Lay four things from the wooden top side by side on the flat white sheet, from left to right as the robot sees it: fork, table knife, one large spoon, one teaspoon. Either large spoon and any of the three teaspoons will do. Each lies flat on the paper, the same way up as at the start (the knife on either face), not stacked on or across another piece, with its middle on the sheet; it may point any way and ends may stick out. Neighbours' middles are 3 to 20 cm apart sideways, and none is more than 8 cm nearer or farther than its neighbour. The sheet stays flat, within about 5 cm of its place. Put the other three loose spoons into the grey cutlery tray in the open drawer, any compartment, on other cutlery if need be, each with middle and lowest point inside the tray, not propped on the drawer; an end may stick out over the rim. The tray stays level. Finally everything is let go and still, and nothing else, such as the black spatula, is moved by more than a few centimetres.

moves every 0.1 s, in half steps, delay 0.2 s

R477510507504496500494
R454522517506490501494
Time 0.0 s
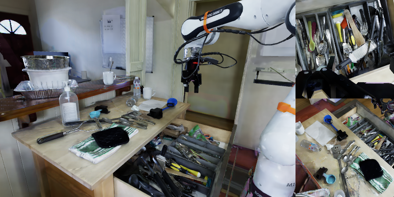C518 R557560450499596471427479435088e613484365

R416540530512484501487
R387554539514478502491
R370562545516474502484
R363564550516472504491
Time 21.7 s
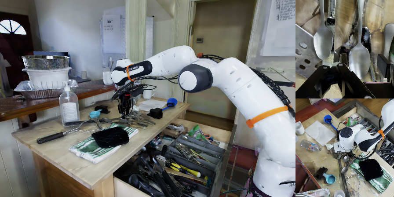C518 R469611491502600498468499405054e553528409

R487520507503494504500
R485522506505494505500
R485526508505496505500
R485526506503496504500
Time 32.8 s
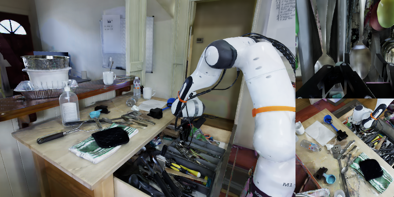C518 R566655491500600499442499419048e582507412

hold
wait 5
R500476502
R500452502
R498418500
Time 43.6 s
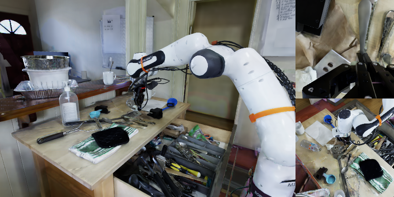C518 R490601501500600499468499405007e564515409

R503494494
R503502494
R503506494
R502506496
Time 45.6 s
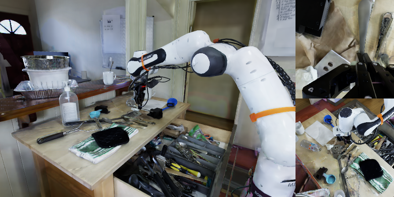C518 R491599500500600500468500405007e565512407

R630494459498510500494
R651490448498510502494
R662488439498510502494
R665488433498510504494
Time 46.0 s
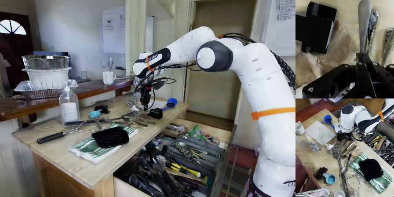C518 R503601500501600500463501407007e570507404

R663490431500508504494
R661490433500506504494
R657492434500506504494
R655490436500506504494
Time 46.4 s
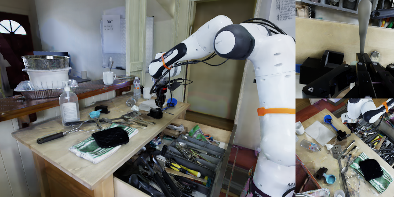C518 R526600494501600500455500411007e582496395

R652490440502506502494
R652488442502506502494
R650488443502506504494
R650492445502506504494
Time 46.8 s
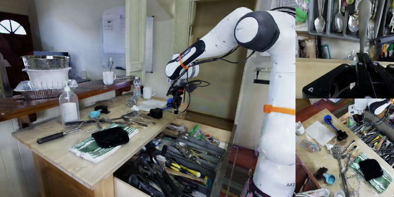C518 R550601486502600499449500414007e595489386

R649496449503508504494
R641520452504508502494
R630542455504508502494
R603576464
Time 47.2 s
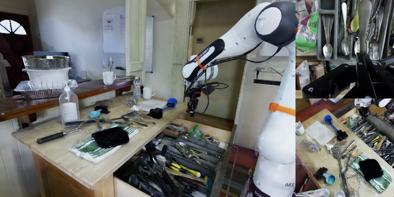C518 R573602479501600498443499418007e605485378

R580600473
R550614488
R530620500
R515620508
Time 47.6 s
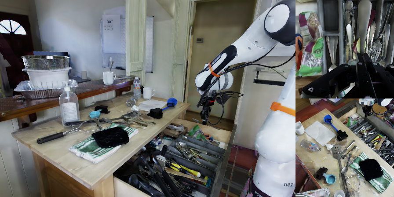C518 R589614473500600499440499420007e610485376

R510618515
R510610519
R506602521
R502592520
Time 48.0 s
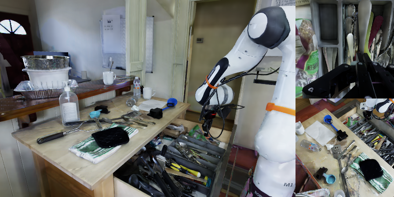C518 R592631471500600500440500420007e604487385

R500584520
R499572522
R501564524
R501554526
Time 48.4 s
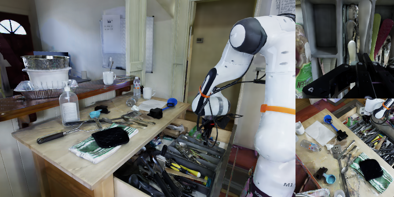C518 R592645470501600500440500420007e596492395

R499548528
R497538528
R495530526
R495520526
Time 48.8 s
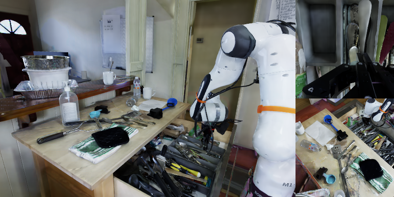C518 R593653470502600500440501420007e592496402

R493512523
R493506523
R493504521
R493502521
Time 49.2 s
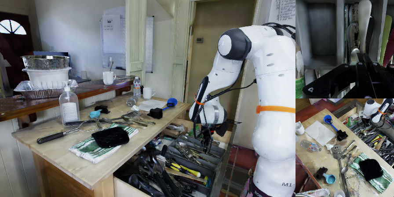C518 R593655471502600500440501420007e591498404

R493502521
R496504518
R499504512
R500504504
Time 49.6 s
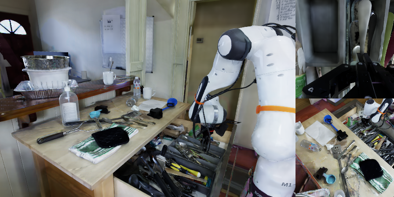C518 R592655473501600500441501419007e591498405

hold
R498500498
R497498496
R498498496
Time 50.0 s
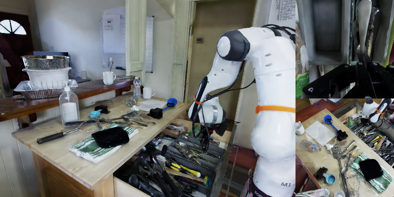C518 R592656474500600500441501419007e591499406

R498496496
R498496496
R498496496
R498496496
R498496498
R500496498
R500496500
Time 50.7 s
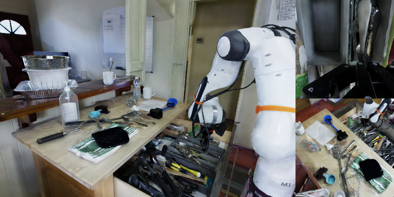C518 R592656473500600500441500419007e591499406

R500496500
R500496500
hold
hold
R500498498500500500514
R500500498500500500514
R502500498500500500514
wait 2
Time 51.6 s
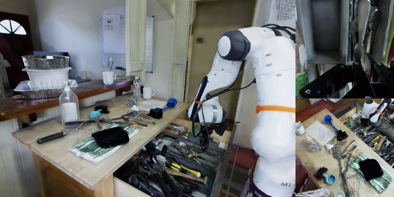C518 R592656474500600500441500419018e591499406

hold
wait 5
R500474498
R500448500
R484416502
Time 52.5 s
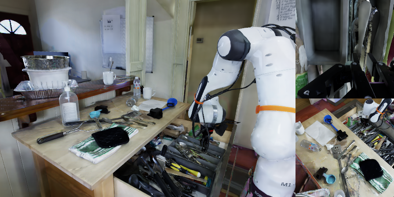C518 R592656473500600500441500419021e592498405

R468392502
R433380502
R409376501
R397378504
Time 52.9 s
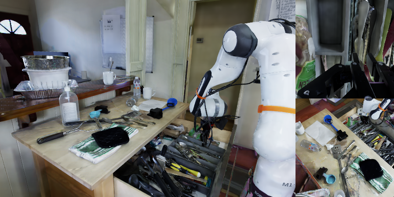C518 R591646475500600499442499418021e594494399

R394380509
R397382516
R399384520
R396388524503504494500
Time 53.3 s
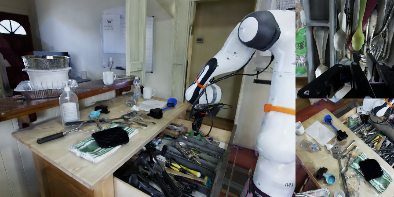C518 R575627475498600499443498418021e599488387

R392392525503504494500
R382406526503502494500
R374418529502502496500
R363438532506500499500
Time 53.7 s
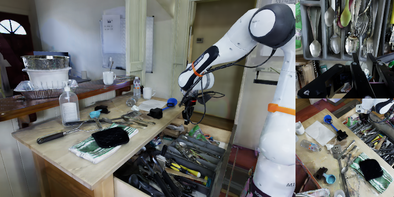C518 R560610476497600499443497418021e601486381

R353458535510500503500
R342482538509500507500
R336502537509500509500
R332514542511498511505
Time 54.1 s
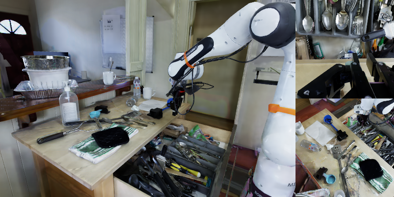C518 R541598478494600502445498417021e598486380

R329518548513498512505
R327522550514498514500
R327522550514500514500
R339534545513500512500
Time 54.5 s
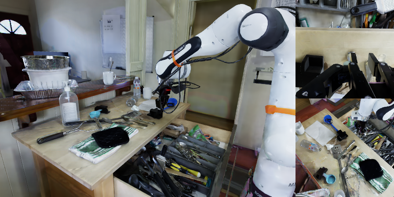C518 R516596481486599506448498414026e589489385

R352546543511500511500
R377558538507502507500
R397568536505504505500
R422562531506506503500
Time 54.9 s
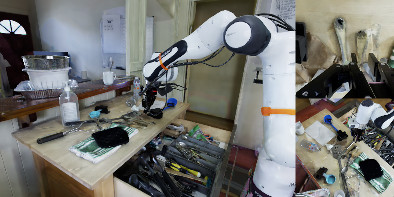C518 R499598483480598509450498413026e581493389

R438556527504506502500
R453540523504506500500
R462528518504504502500
R466520516504504502500
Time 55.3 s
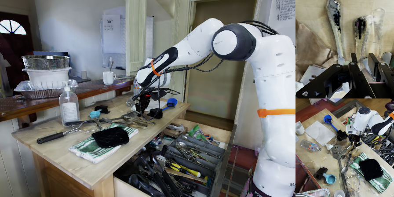C518 R492605485480597510450499413026e575498393

R468516512504504502500
R471518511
R473518511
R475520509
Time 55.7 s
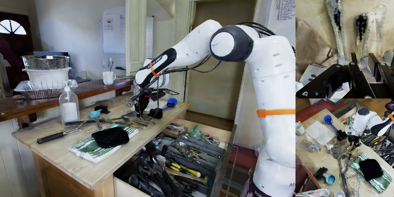C518 R490605486480597511450499413025e574499394

R483516508
R491508505
R498500504
R502494502
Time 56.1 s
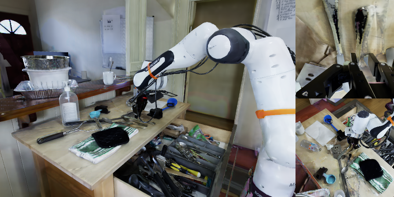C518 R487608487479597512449499414025e572500395

R504494498
R504496498
R506498497
R506498497
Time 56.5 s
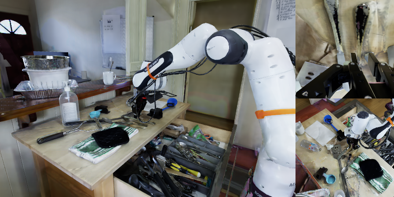C518 R486608488479597512449500414025e571501396

R506498497
R506498497
R506498497
R506498497
R506498497
R506498497
R506498497
R506500497
R506500497
R504500497
R504500498
hold
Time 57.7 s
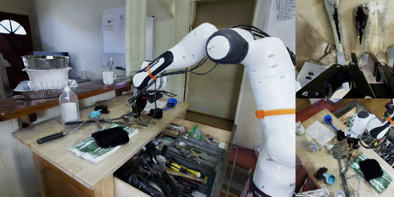C518 R487608488479597512449500414025e572501395

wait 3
R500516498
R502528498
R502532498500498500500
R498536502
